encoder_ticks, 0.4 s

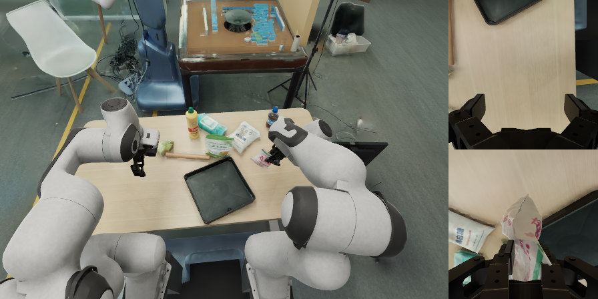R joints 2 -16 -15 -154 36 140 20, 423 -273 200, 21 40 -89, -96 27 -10, 21. L joints -1 -41 0 -154 0 113 46, 326 244 305, 0 0 -100, -100 3 0, 85. Camera -145 -38 1111, 56 -3 -83, -2 -100 2
2071,1862,1880,294,2453,3640,2275,21,2038,1579,2049,294,2046,3330,2573,85

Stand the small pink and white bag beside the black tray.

2095,1842,1905,284,2448,3613,2269,0,2038,1579,2049,294,2046,3330,2573,85
